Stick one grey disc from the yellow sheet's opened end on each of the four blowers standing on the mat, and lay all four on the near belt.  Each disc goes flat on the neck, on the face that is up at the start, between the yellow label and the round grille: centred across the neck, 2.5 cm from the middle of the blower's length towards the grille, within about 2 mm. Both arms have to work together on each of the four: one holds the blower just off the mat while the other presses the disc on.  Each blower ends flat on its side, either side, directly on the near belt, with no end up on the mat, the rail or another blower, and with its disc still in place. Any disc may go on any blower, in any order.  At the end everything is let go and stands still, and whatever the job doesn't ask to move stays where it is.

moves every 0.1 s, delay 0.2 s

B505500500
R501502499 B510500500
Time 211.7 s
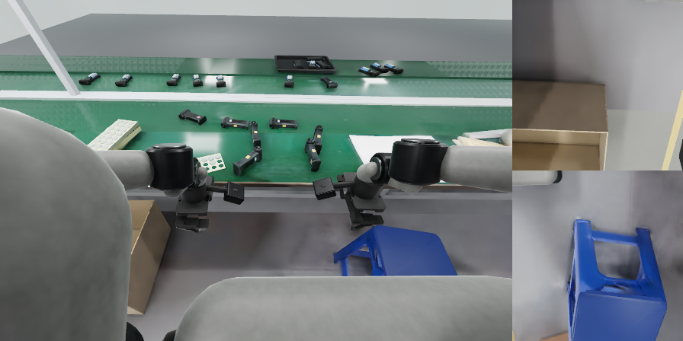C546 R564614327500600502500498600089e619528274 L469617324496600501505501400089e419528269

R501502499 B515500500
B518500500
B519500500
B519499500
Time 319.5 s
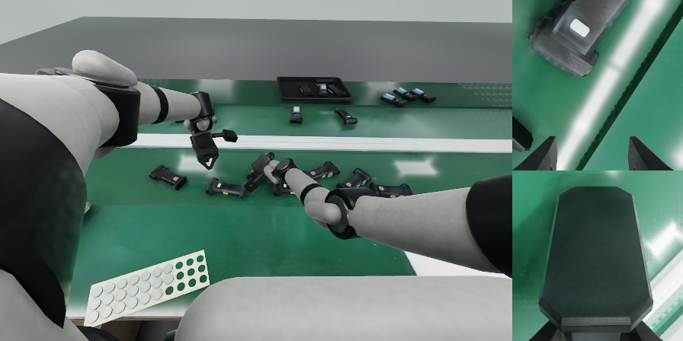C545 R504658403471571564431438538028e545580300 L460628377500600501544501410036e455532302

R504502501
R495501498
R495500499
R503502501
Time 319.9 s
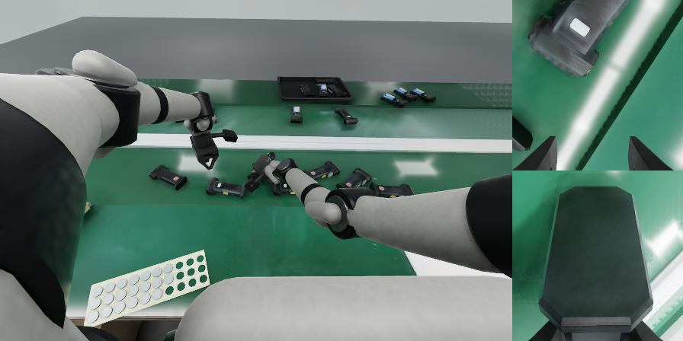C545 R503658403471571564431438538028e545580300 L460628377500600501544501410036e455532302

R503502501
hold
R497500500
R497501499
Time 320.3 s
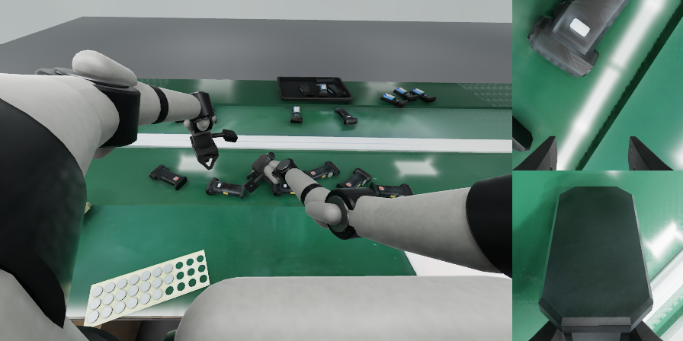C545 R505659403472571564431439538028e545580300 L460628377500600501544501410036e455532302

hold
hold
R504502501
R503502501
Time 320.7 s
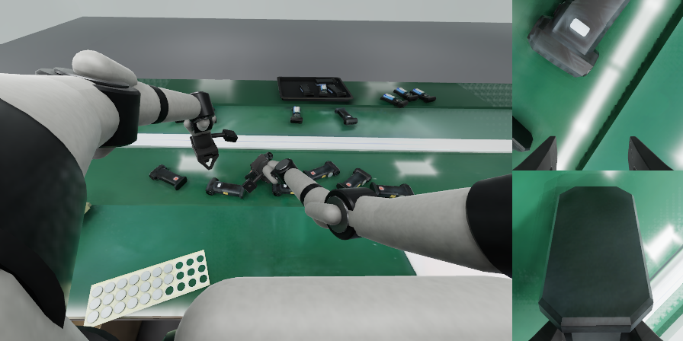C545 R503658402471571564431438538028e544580300 L460628377500600501544501410036e455532302

R502502500
R502503500
hold
hold
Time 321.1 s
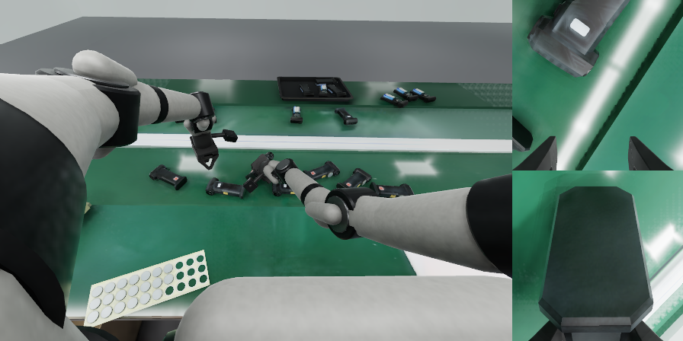C545 R504658403471571564431438538028e545580300 L460628377500600501544501410036e455532302

R497501499
R498501499
hold
R503501502
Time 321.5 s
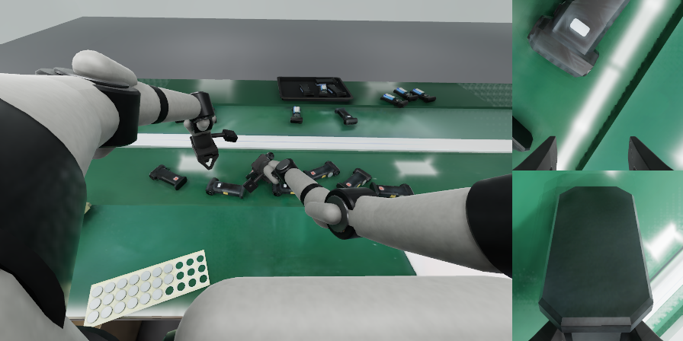C545 R504658403471571564431438538028e545580300 L460628377500600501544501410036e455532302

R504502502
R501502500
R494501498
R496501499
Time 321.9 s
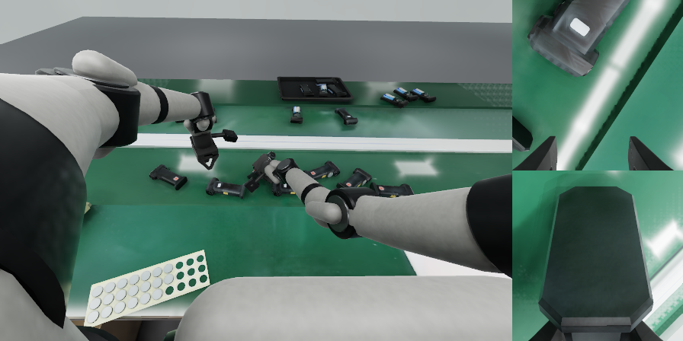C545 R506659403473571565431439539028e545580301 L460628377500600501544501410036e455532302

R502502500
R502502500
hold
hold
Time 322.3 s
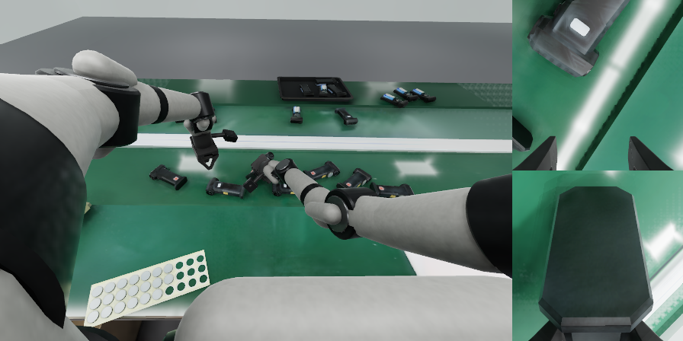C545 R504658403472571564431438538028e545580300 L460628377500600501544501410036e455532302

R501502501500500499517
R501502500500500499517
R499501500499500500516
R498502499
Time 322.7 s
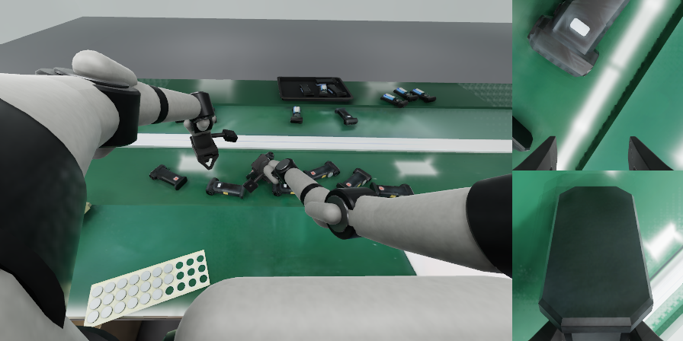C545 R505658403472571564431439538034e544580300 L460628377500600501544501410036e455532302

R500503499
R499503499
R499502499
hold
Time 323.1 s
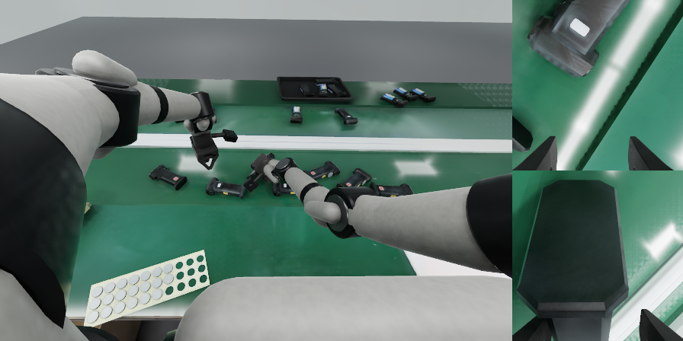C545 R504658403472571564431439538043e544580301 L460628377500600501544501410036e455532302

R501502500
R501503499
R501503499
R505503497
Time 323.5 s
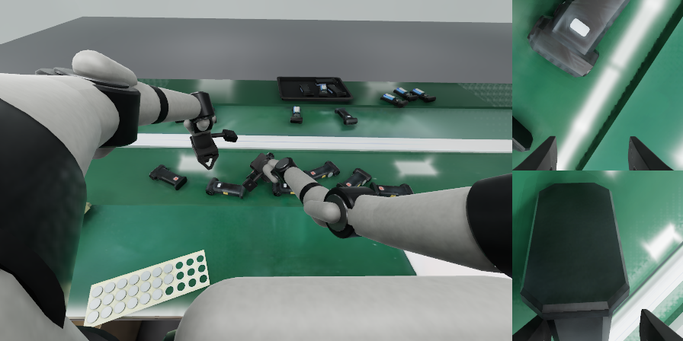C545 R504658403472571564431439538043e545579301 L460628377500600501544501410036e455532302

R508502495
R520502496e532510494
R528499500502503499500e540526483
R524497493
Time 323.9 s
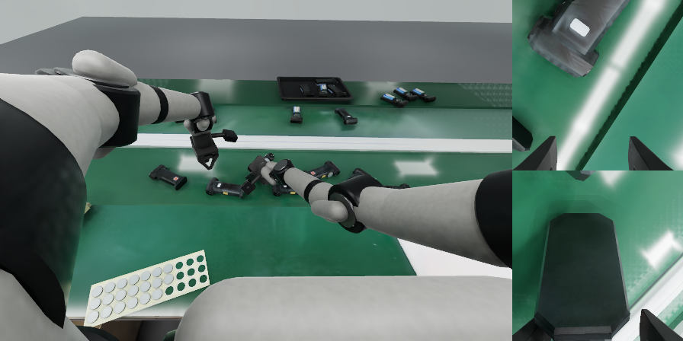C545 R502658401470572563431438537044e548577302 L460628377500600501544501410036e455532302

R523500487
R519483493
R515470498
R509468499
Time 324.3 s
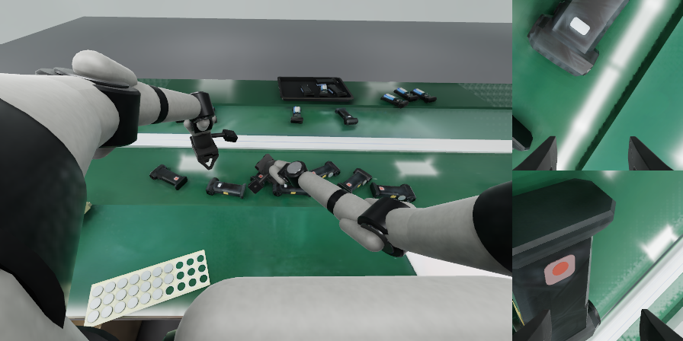C545 R509654399471571564431438538044e563585296 L460628377500600501544501410036e455532302

R508474498
R508485498
R507491499
R503498499
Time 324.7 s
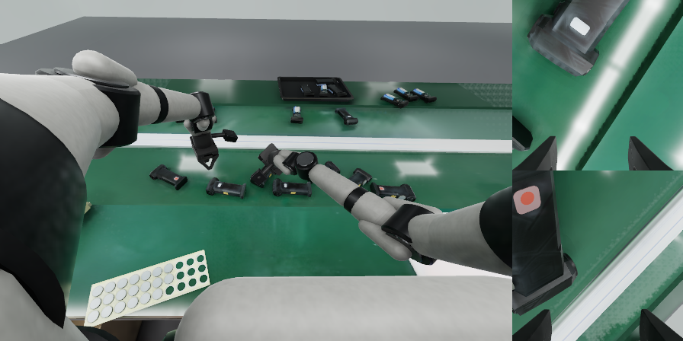C545 R512641398471571564431438537044e572585293 L460628377500600501544501410036e455532302

Re503497502
R502502500e503497502
R503501501
R505502501
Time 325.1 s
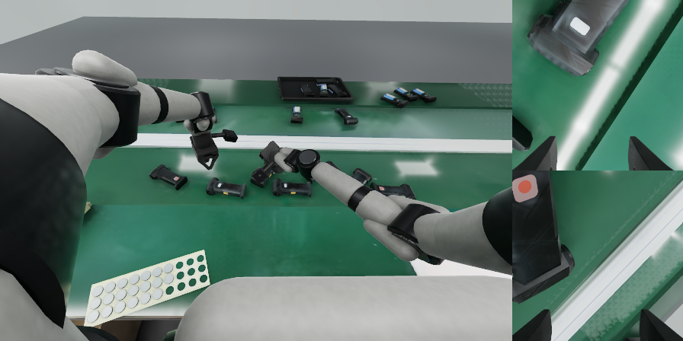C545 R512639398471571564431438537044e574584293 L460628377500600501544501410036e455532302

R504503501
R502502501
R501502500
hold
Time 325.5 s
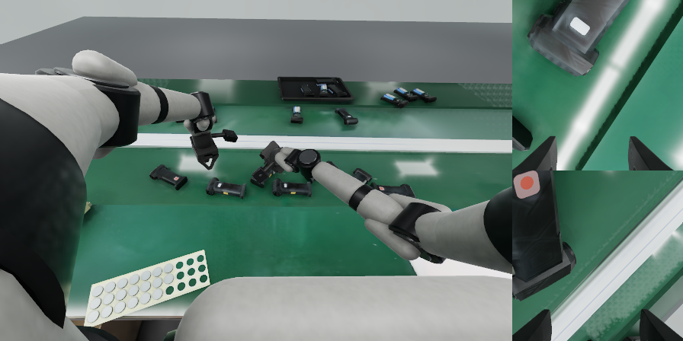C545 R513639398472571564431438538044e575584293 L460628377500600501544501410036e455532302

hold
hold
hold
hold
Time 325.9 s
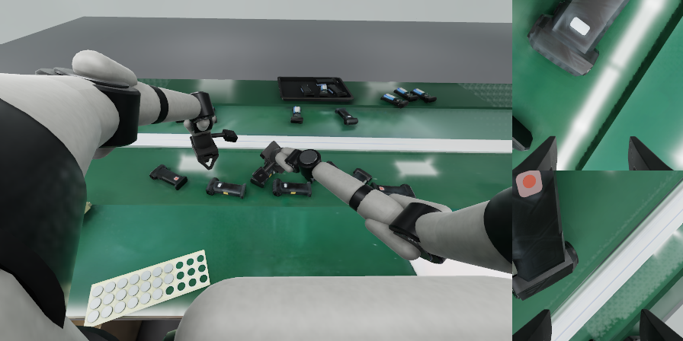C545 R513639398472571564431438538044e575584293 L460628377500600501544501410036e455532302

hold
hold
hold
hold
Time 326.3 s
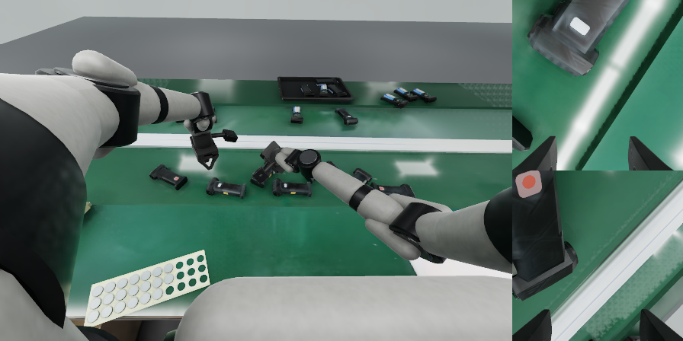C545 R513639398472571564431438538044e575584293 L460628377500600501544501410036e455532302

hold
hold
hold
hold
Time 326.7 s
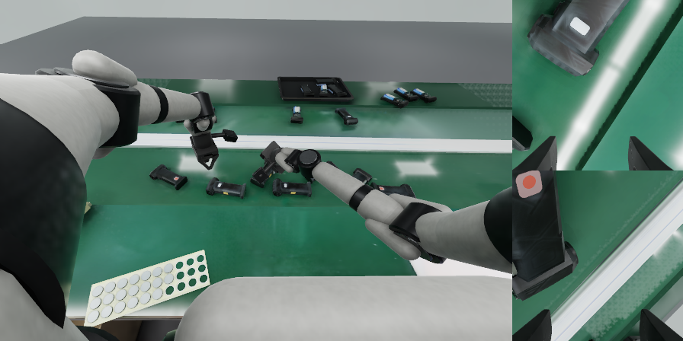C545 R513639398472571564431438538044e575584293 L460628377500600501544501410036e455532302

hold
hold
hold
hold
